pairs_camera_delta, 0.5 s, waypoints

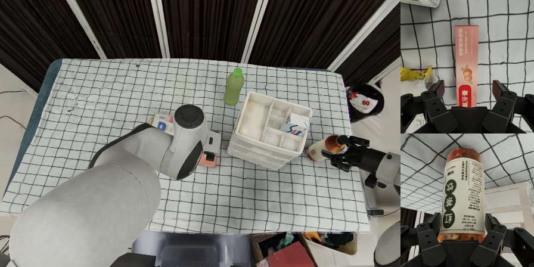R 473 46 782, -56 -32 76, -72 64 -26, 66. L -28 79 803, -1 37 93, -19 91 -36, 72. Camera 861, 0 -37 -93

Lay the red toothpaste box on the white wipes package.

R: position x=+6 y=-3 z=-25 rotation rx=-0.1 ry=-0.2 rz=+0.1 grip=+19 | L: position x=+3 y=+17 z=+48 rotation rx=-0.1 ry=+0.3 rz=-0.1
